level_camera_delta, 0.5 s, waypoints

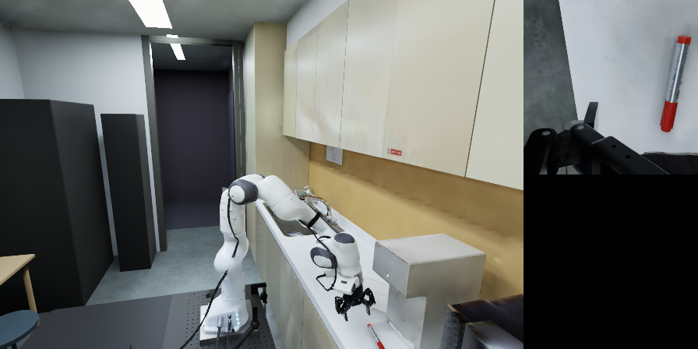R 371 759 887, 21 98 2, 97 -22 10, 88. Camera 863, 0 21 98, 100 0 0

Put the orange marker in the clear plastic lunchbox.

R508503483500508498500
